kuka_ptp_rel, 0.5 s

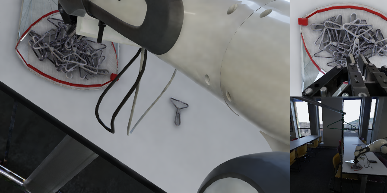R joints -12 52 5 -77 -3 134 0, 751 -109 60, 8 0 -100, 13 99 1, 12. Camera 302 210 696, 38 -52 -76, -22 -85 47

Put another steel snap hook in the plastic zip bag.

PTP_REL {A1 0.02, A2 1.53, A3 -0.04, A4 1.68, A5 -0.06, A6 -0.11, A7 -0.09}
GRIP(2.6)
